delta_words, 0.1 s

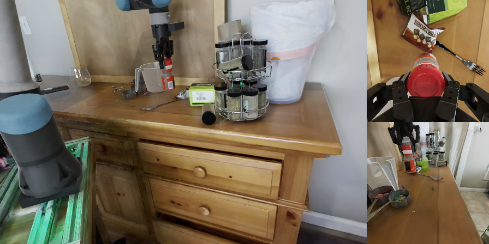R -93 203 935, -1 100 -1, -38 -1 -92, 49. Camera 346, -4 45 89, 100 10 0

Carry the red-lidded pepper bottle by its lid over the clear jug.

R up 61 away 3 tipaway 0 close 40
